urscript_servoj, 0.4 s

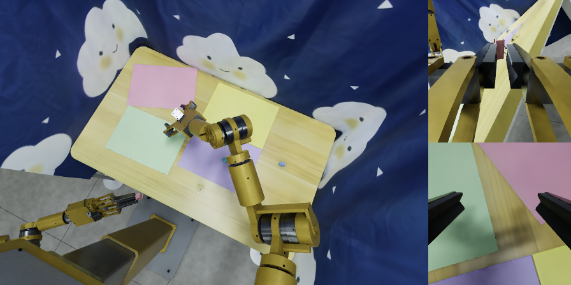R joints -30 78 47 -60 58 71 -34, 548 31 84, 22 57 -79, 96 -25 9, 83. L joints -31 -102 128 -99 31 -30 59, 194 32 46, 66 -75 0, -53 -46 -71, 11. Camera 333 -240 893, 22 10 -97, 43 -90 1
servoj([-0.5245, 1.3681, 0.8288, -1.0428, 1.0061, 1.2343, -0.5897]) # right
rq_move(23) # right
servoj([-0.5469, -1.7834, 2.2353, -1.7360, 0.5455, -0.5295, 1.0265]) # left
rq_move(224) # left

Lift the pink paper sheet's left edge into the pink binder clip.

servoj([-0.6589, 1.4686, 1.0116, -0.7883, 0.9719, 0.8535, -0.7161]) # right
rq_move(21) # right
servoj([-0.5412, -1.8417, 2.1366, -1.6272, 0.5690, -0.6668, 1.4392]) # left
rq_move(241) # left
